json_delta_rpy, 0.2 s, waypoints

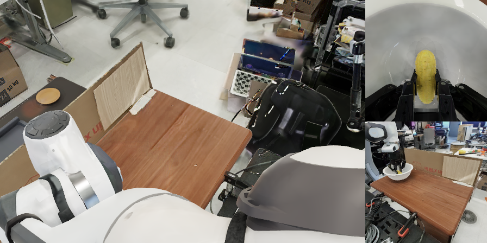R 531 202 34, -1 -1 -100, -98 21 0, 27. Camera 151 407 790, 38 -56 -73, -83 -56 0

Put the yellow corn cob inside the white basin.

{"arm": {"position": {"x": 7.8, "y": 0.3, "z": -10.0}, "rotation": {"roll": 0.1, "pitch": -0.2, "yaw": 0.1}, "grip": 0.00}}
